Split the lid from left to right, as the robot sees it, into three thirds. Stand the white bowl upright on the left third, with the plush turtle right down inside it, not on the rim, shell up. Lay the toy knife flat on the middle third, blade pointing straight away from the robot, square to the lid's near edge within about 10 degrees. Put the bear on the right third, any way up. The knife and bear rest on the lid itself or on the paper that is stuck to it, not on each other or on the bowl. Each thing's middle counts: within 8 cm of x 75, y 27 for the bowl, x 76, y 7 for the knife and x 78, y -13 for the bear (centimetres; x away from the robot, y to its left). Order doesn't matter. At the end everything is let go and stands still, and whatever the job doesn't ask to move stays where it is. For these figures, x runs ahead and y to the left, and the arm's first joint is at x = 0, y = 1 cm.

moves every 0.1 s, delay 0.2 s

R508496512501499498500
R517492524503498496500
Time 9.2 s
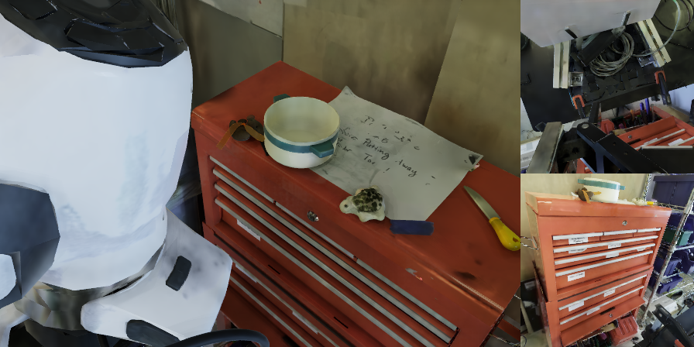C544 R461603293473596502452484586083e377529232

R521490529504497495500
R524488536504496495500
R526487539504496494500
R528486542504496494500
R521490532503497496500
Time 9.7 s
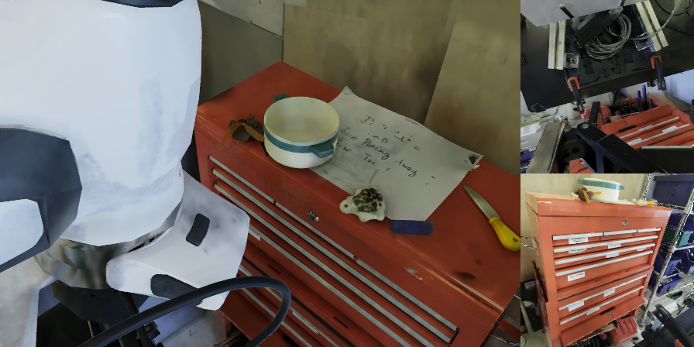C544 R467601301479598505449484585083e381527233

R522490533503497496500
R524489535504496496500
R526487540505496495500
R520489532504496496500
R521490532504496496500
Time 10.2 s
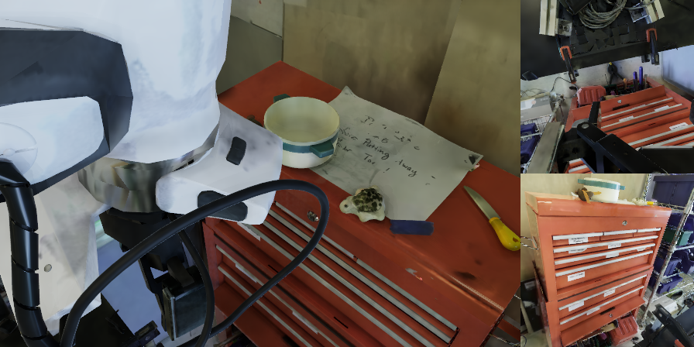C544 R476597313486599508445486582083e388522237

R524489535504495495500
R527487539505495494500
R521490532503496496500
R521491533503496496500
R524490535504495495500
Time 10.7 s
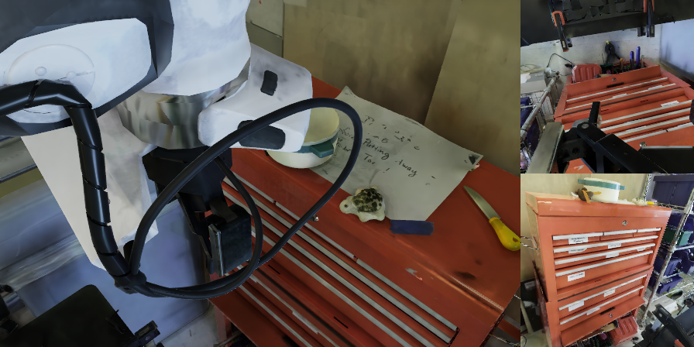C544 R485592324494599512440487579083e394519242

R527488540504495494500
R521491532503495496500
R522491533503495496500
R524490535503495495500
R528488540504495494500
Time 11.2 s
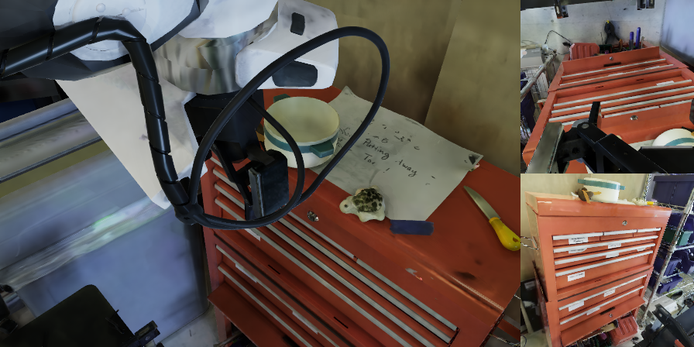C544 R493588335501599515436489576083e400517248

R522491532503496495500
R523492533503495495500
R525491535503495494500
R528489539503494493500
R522492531502495495500
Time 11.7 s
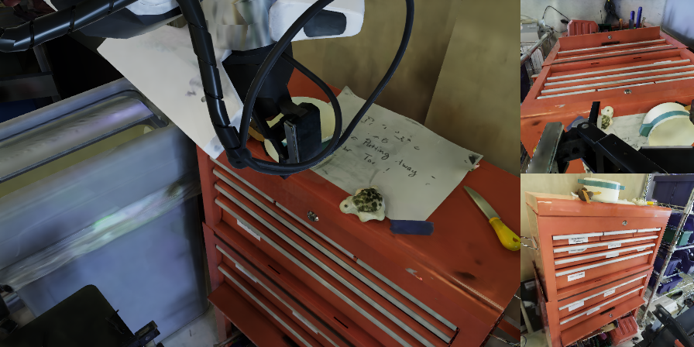C544 R501585346508598520432491573083e406516254

R523492532501495494500
R526491533501495493500
R529490536502495492500
R525492529501496494500
R523494526500496494500
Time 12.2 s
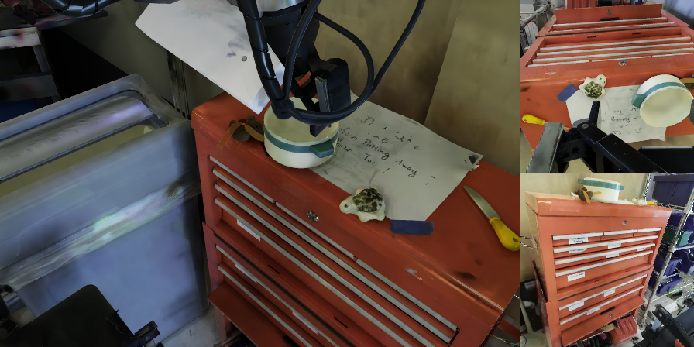C544 R510580359515596524428494569083e413515261

R521495523500496495500
R519495521500496495500
R517496518500496495500
R515497515499497495500
R513498512499497496500
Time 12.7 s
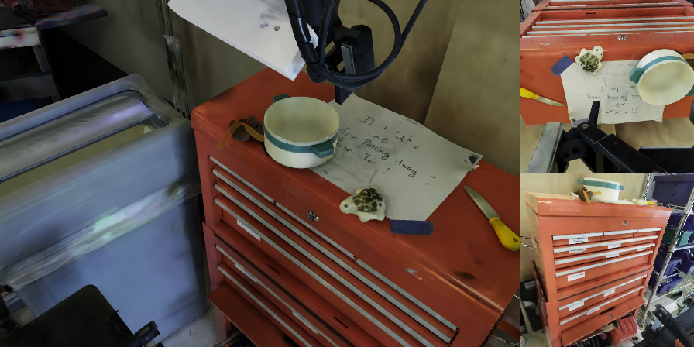C544 R516577367519595527426496568083e417515266

R511498511499497496500
R511498510499498497500
R510499510499498497500
R510499510499498497500
R509500507499498497500
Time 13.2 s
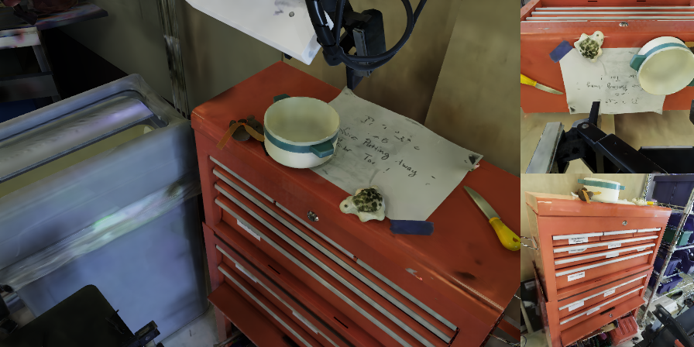C544 R520576371521594528425498566083e420516268

R507501505499498497500
R505502503499498498500
R504502501
R504502501
R504501501
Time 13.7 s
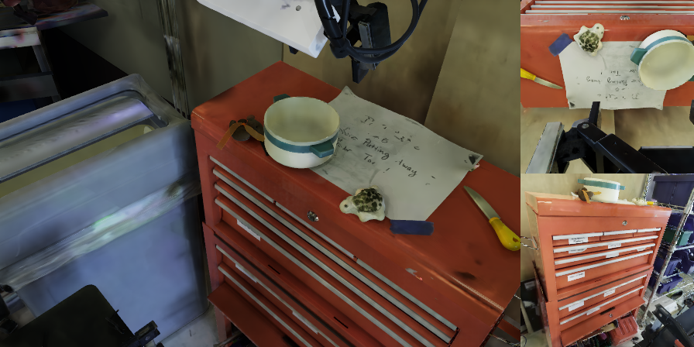C544 R521575373522593528425498566083e421516270

R503501501
R502501501
hold
hold
hold
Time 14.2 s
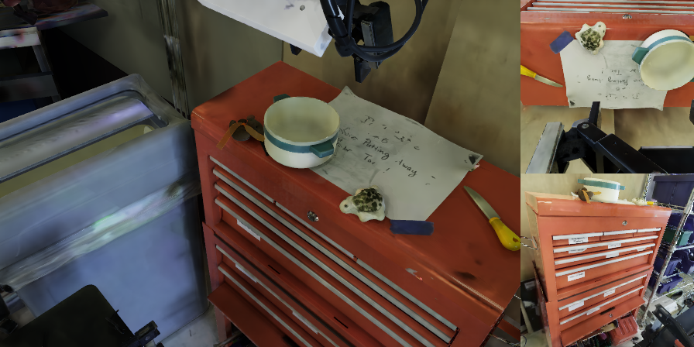C544 R522576373523593527424500565083e421516270

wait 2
R504512507498496501462
R507524516496491502462
R507526518496490502465
R509532524496489503475
R509534528496487504483
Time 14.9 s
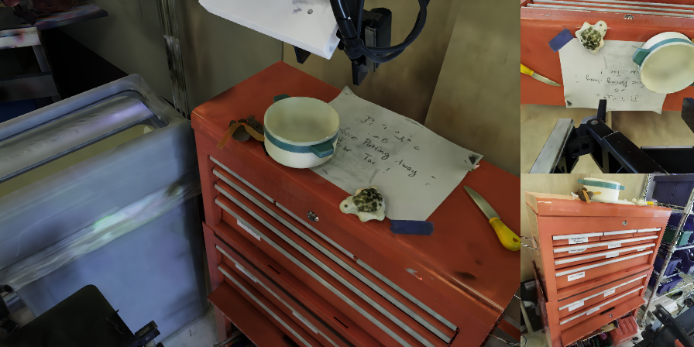C544 R523579374522594526421502561067e423517273

R509533529497486505492
R509534531497485506500
R508534531497485506500
R507532529497486506500
R503522522498490506500
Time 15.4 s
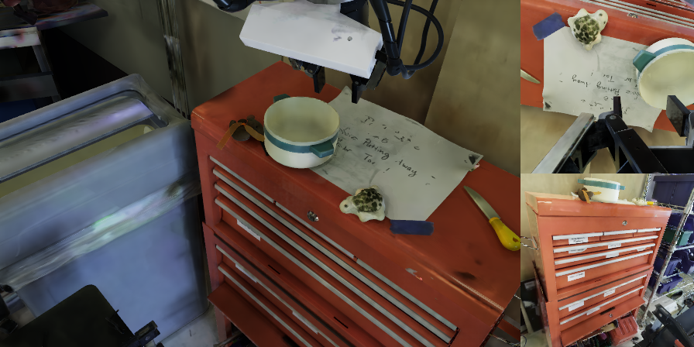C544 R528593384515596523411503545045e433521283

R502518518498492506500
R500513515498492506500
R499512514499493506500
R498511513499494505500
R498510511500495505500
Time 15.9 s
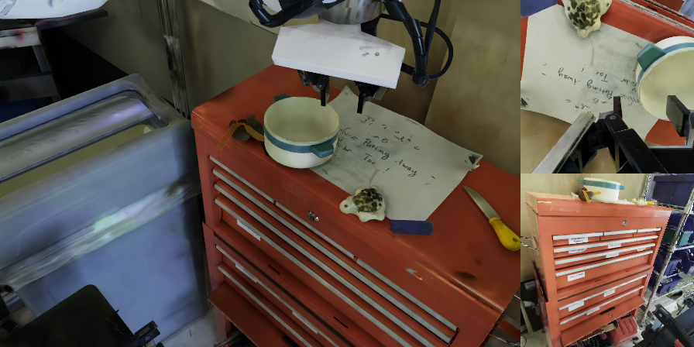C544 R531602390510597521406502534045e440526291

R497508510500495505500
R496507508500496505500
R496506508500496505500
R495506507499496505500
R495505507500497505500
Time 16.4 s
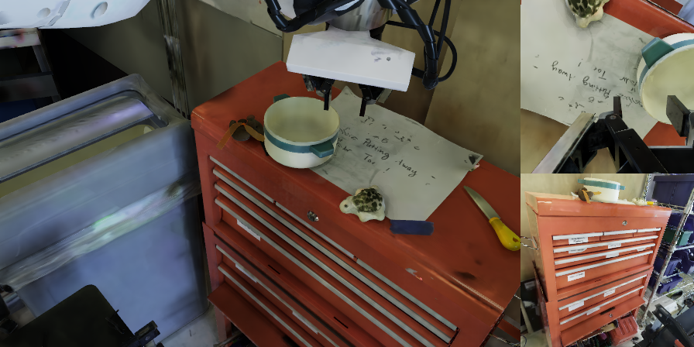C544 R532605393508598521404501529045e443529294

R494503505500498504500
R494501504500499504500
R493500502500499504500
R493499501500499504500
R492499501500500504500
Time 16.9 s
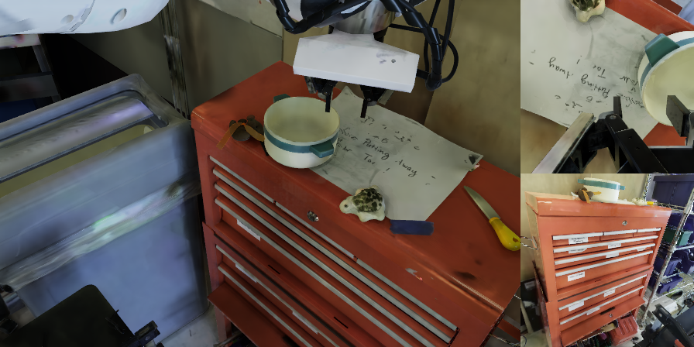C544 R533607395506598520404501526045e445531296

R492499500500500504500
R494499501501500503500
R496500501
R498500500
hold
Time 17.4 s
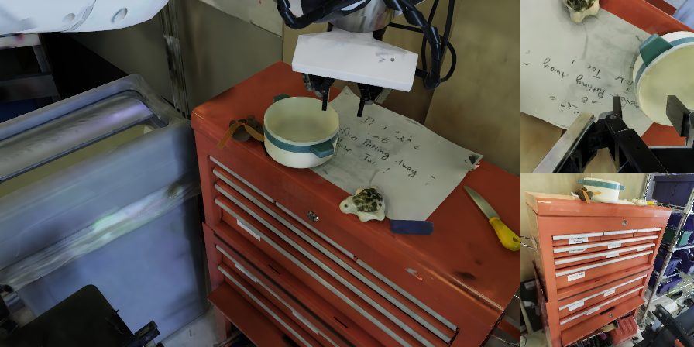C544 R531607395504598520403498526045e445531296

hold
hold
R500514502
R500528505
R501537507
R503542509
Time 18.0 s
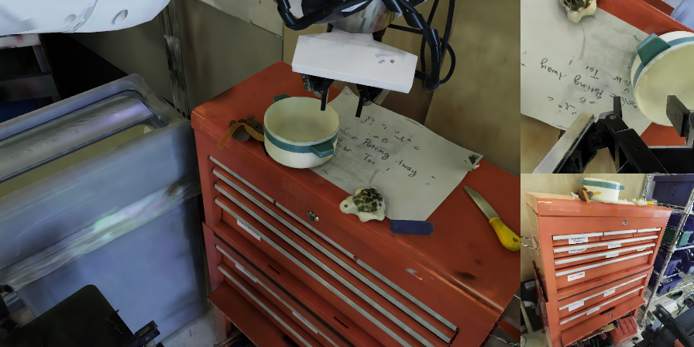C544 R531608395502598521403497526045e446532296

R503536508
R502528507
R502517505
R501510504
R501505503
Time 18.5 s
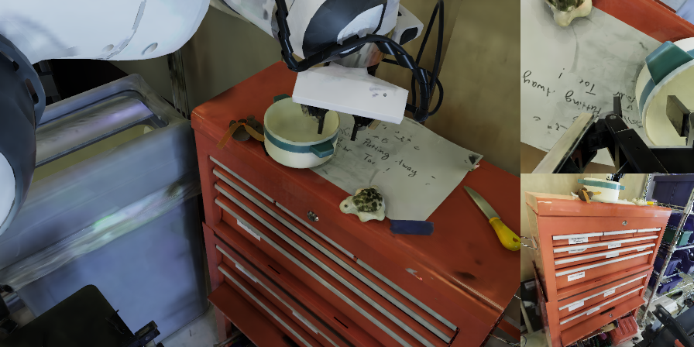C544 R531621397501598520403496526045e449535299

R500502502
R500502502501500498460
R500502501501500498460
R500502501501500498460
R501502501501500498466
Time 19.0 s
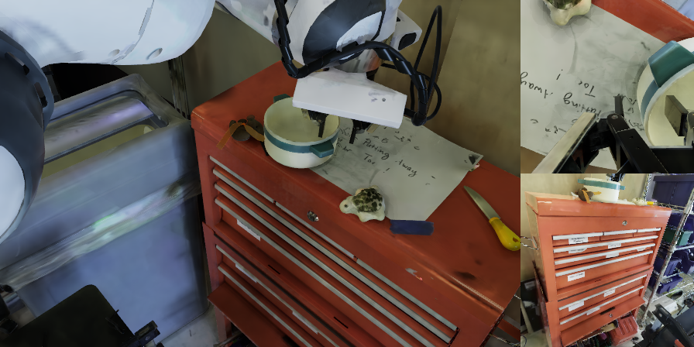C544 R531623398501598520403496526034e449536300

R500502501501500498475
R499501500501500499484
R499500499500500499492
R498500499500500500493
R498500498500500500493
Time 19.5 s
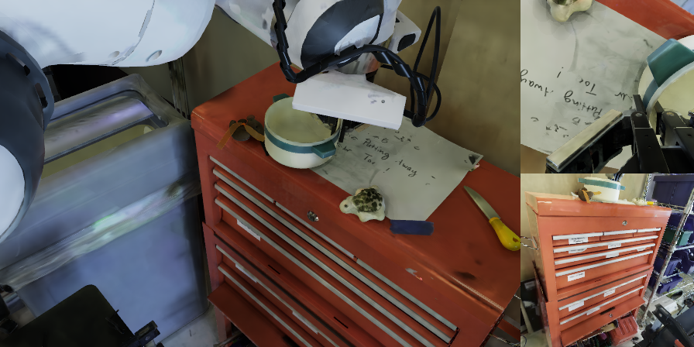C544 R532623399503598521403497526007e449535300

R498500498
R499500498
R499500498
hold
R499485498
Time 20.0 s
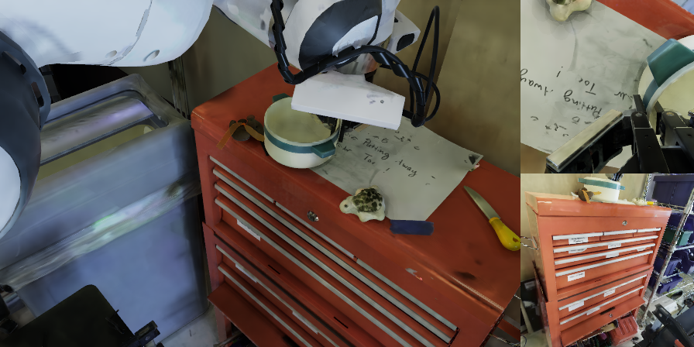C544 R532623399503598521403497526007e448535299

R500469499
R498448504
R496431509
R497442509
R500462506
R503484503498503500493
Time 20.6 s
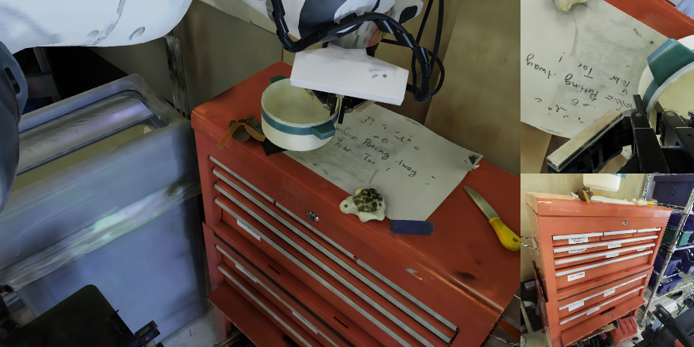C544 R530611400503598522403497524007e447533298

R505496501498503501493
R505498501498503501493
R505498501498503500493
R506497503
R506497503
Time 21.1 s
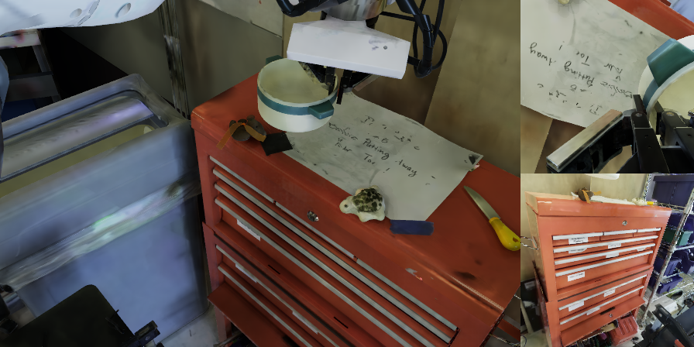C544 R529605400502598522403497524007e446533298

R505498502
R503499501
hold
hold
hold
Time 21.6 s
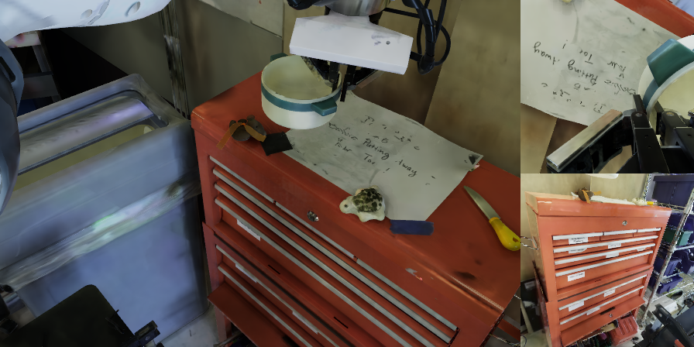C544 R531605401503598521403497526007e447534299

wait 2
R495497508
R491494518
R488492527500506500493
R487492533500513500493
R487497539500515500493
R486502543500515500493
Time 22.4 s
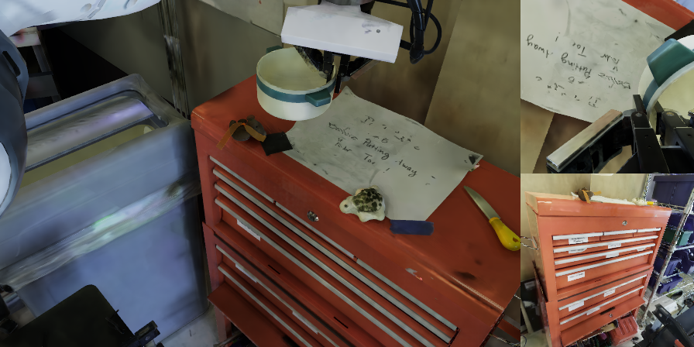C544 R528603405504598520404498529007e447535301

R487505546500514500493
R493505534500510500493
R496516529500508500493
R498526525500507500493
R498532523500506500493
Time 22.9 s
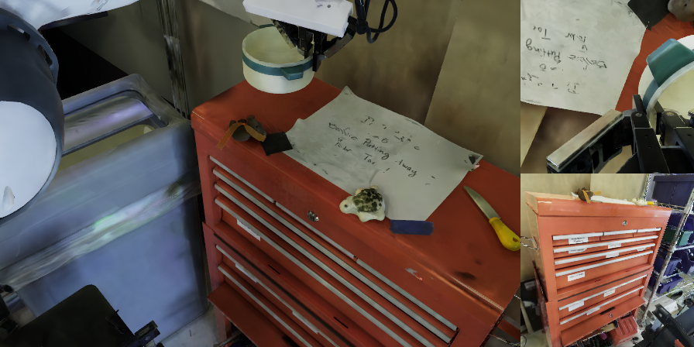C544 R522604421507598519411498545007e446542310

R499525519501504500493
R502523514502502499493
R504520509
R505519505
R504519503
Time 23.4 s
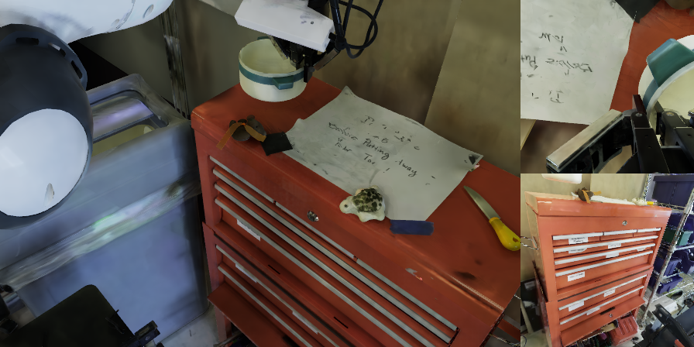C544 R520613426507598517413498549007e447547315

R502517502
R501515501
R501513501
R501512501
R501512501
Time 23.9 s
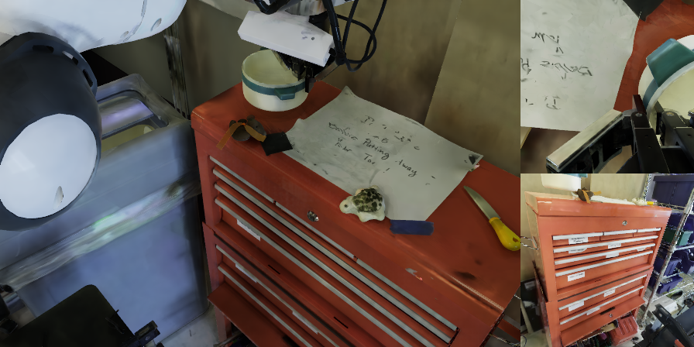C544 R521619427508598518413498550007e448548316

R500511501
R500510500
R500507500
R500504500
R500503500
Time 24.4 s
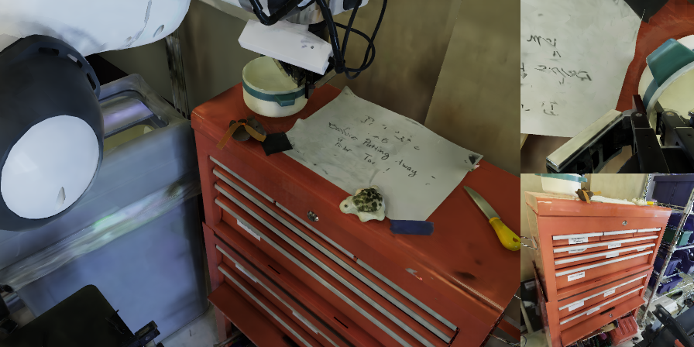C544 R521622427508598518413498550007e448549316

R500502500
R500503500
R500502499
R499500498501500500527
R498499498500500501527
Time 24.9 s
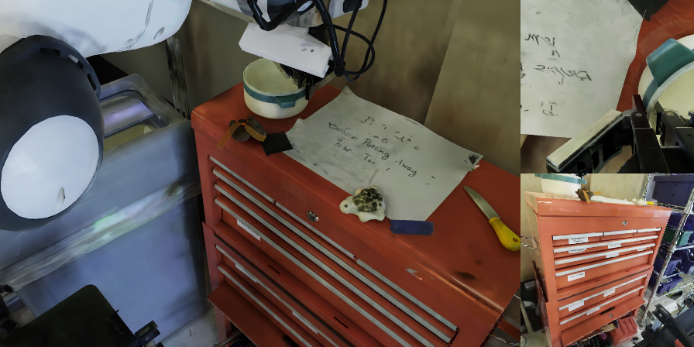C544 R521623427509598519413498550007e448549316

R498499498500500501526
R498499498500500501517
R498499498500500501509
hold
hold
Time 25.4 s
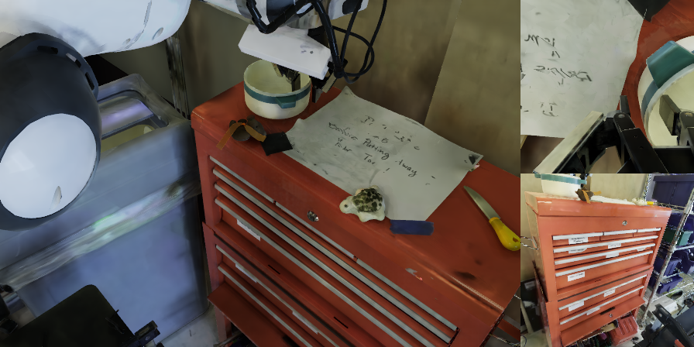C544 R521623427509598519413498550033e448548315

hold
hold
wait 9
R499482497
R498464493
R503449483500499500521
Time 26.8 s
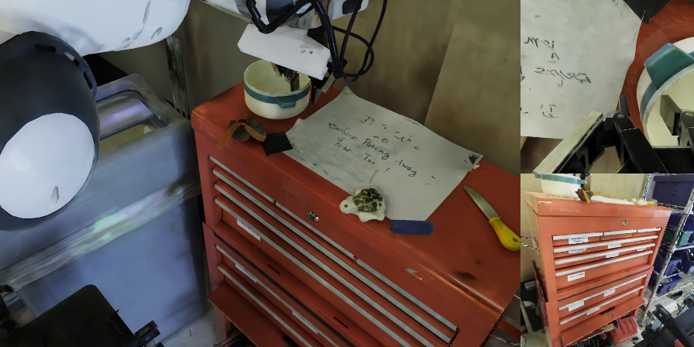C544 R521623427508598519414497550033e448547315

R509441473499498500521
R520457465498494499519
R527477462497489497510
R529495465497487497500
R529507466496487497500
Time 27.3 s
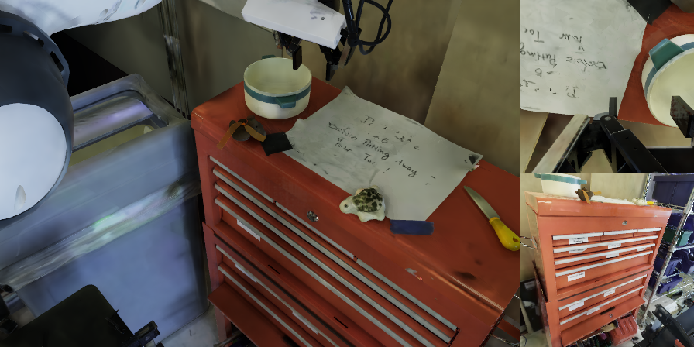C544 R524606420509598520412498548054e447542310

R529509466496487497500
R530507465497487497500
R521503474498490497500
R522502474498490497500
R523502473498490497500
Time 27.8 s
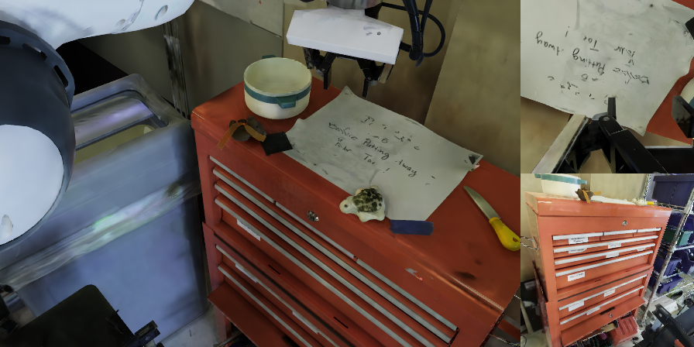C544 R536607406509598517407502535055e450540305

R528503470498488496500
R523503476499491497500
R525503475499491496500
R526503474499490496500
R530503470498488496500
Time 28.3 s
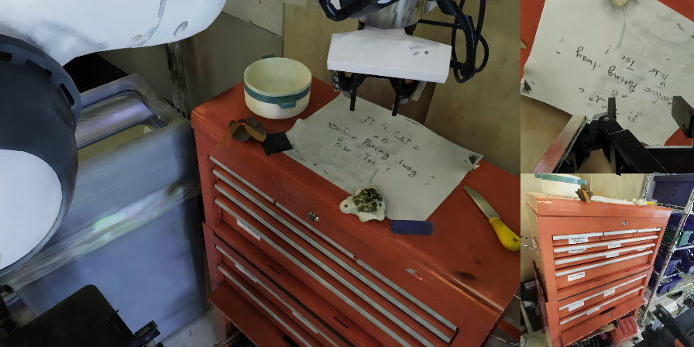C544 R545609396509598515403505525055e453539301

R524502477499491496500
R526502476498491496500
R528503475498490496500
R532504471498488496500
R526504477498491496500
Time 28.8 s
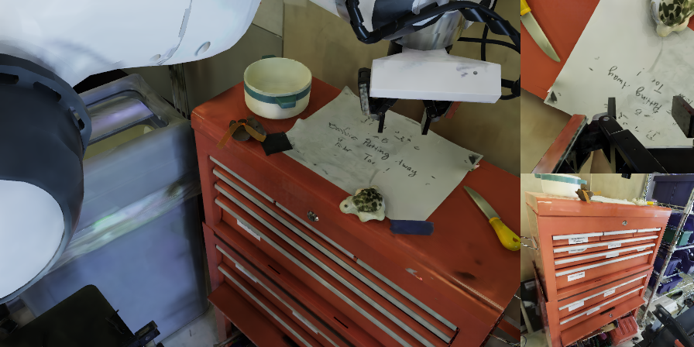C544 R553610385510599514401507515055e455539298

R528505476498490496500
R530506476498489496500
R535506472497488495500
R529506479498491496500
R532507479498491496500
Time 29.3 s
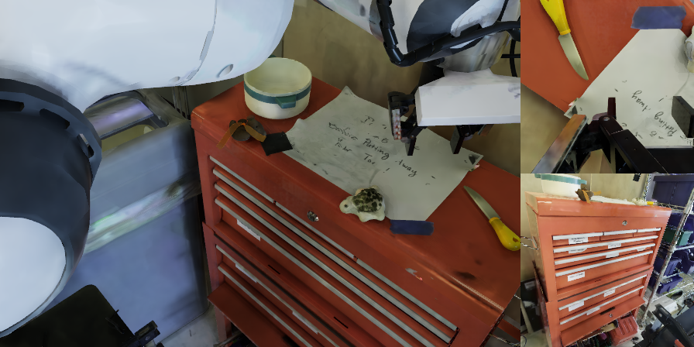C544 R562611374510599513401510503055e458539295

R534507478497490496500
R538506477497489495500
R534505482498491495500
R532505484498492496500
R529504487497492496500
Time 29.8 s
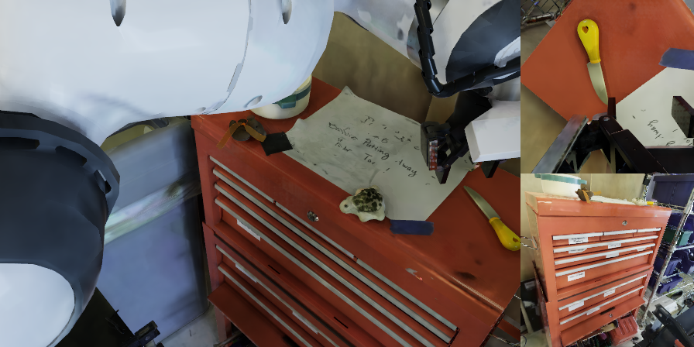C544 R570613363511599512401512492055e461540292

R527503490497492496500
R525503491497493496500
R523503492497494497500
R520503493497495497500
R518503493497496497500
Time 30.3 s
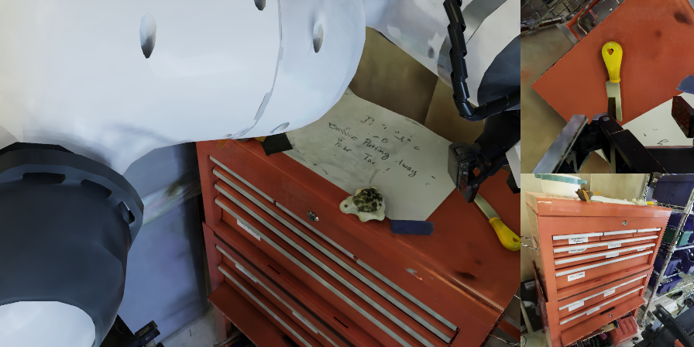C544 R577614357512599512402514484055e464542291

R517503493497496498500
R517502493497496498500
R517502493497496498500
R514502495497497498500
R512502498497497498500
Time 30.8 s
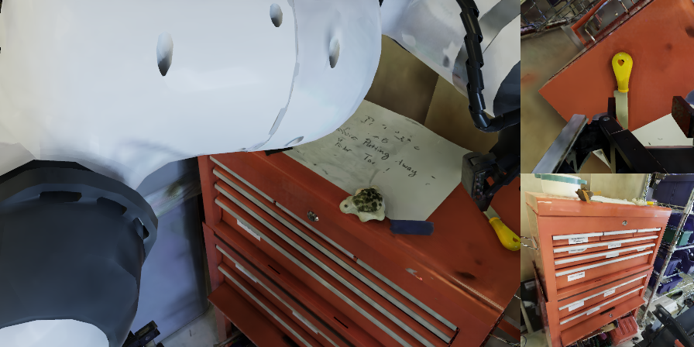C544 R580614354512598512403515481055e466543290

R509501500497498498500
R509501500498498498500
R508501500498498498500
R508501499498498498500
R508501500
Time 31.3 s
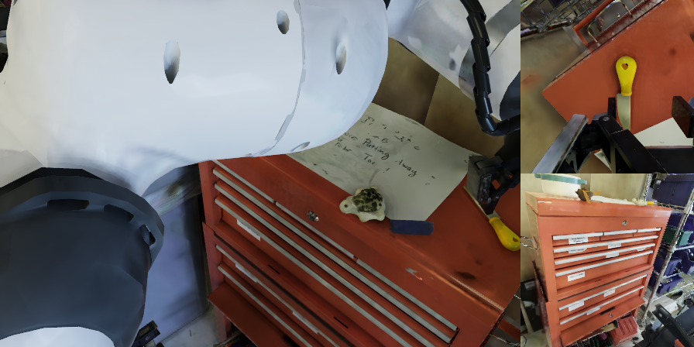C544 R581614353513598512403515480055e467544290

R506502500
R503501500
hold
hold
hold
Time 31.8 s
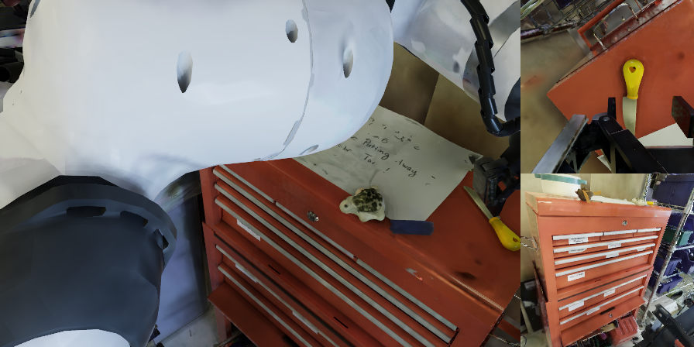C544 R584615353514598511404516478055e468546291

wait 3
R501513501500502501500
R503523503500503501500
R504526503500504500500
R505528505500505500500
R507525506501505499500
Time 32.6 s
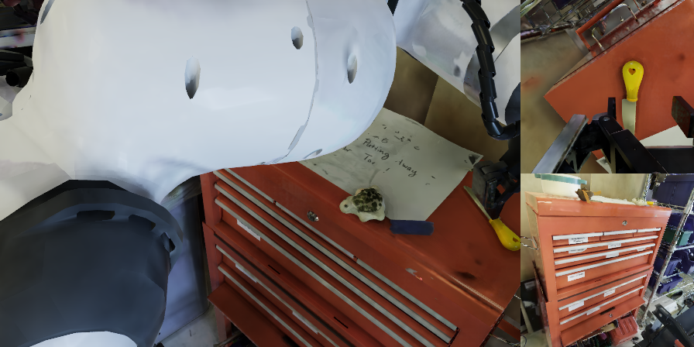C544 R583619353512599510404514478055e469547291

R507521506501505498500
R507517506501505498500
R506511505501504498500
R505509505501504497500
R505508505501504497500
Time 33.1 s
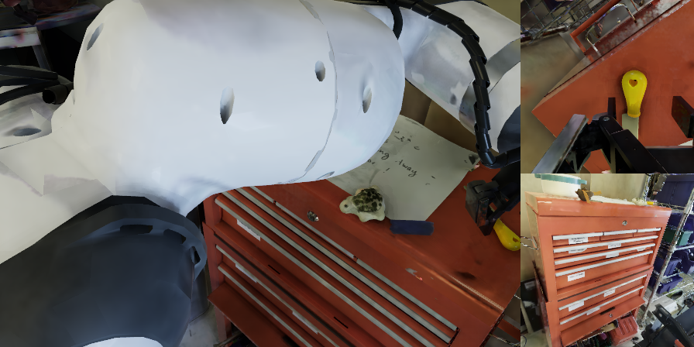C544 R584626354512599509403513480055e470550292

R505509505501503497500
R504510505501503498500
R504510504501503498500
R504510504501503498500
R503507504501503498500
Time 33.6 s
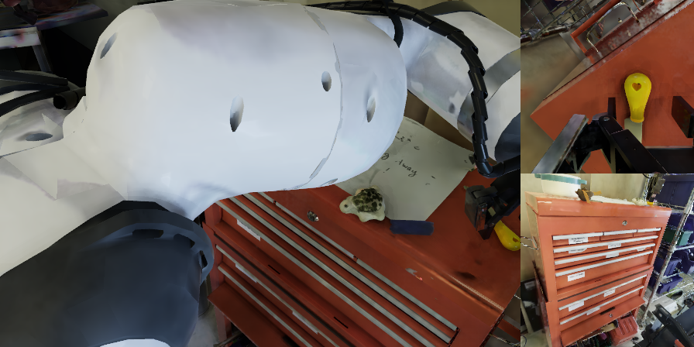C544 R585629354512599509403514480055e471551292

R503505504501503498500
R503503504501503498500
R503502504501503498500
R503502504501503498500
R503502504501503498500
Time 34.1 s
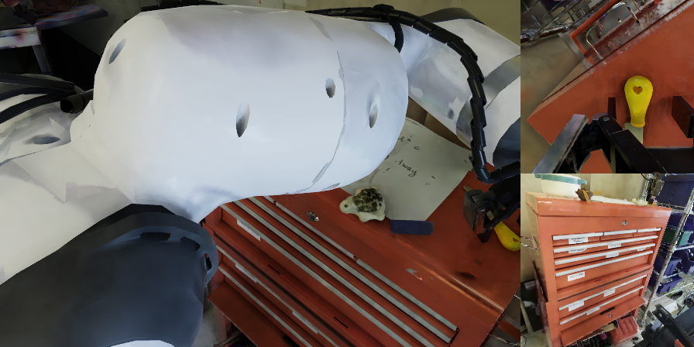C544 R585630354512599509403513480055e472552293

R502502503500503498500
R501502502
R500501500500501499460
R500500498499500499460
R500500497499500499460
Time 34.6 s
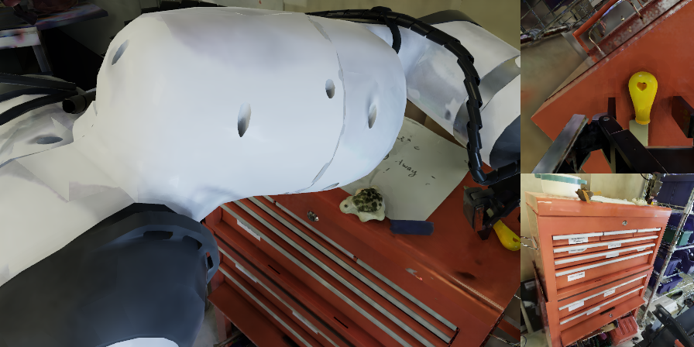C544 R586631356514599510403515483053e472552293

R499499497499500500460
R498499498500500500465
R498499498500500500474
R498499498500500500478
R498499498500500501478
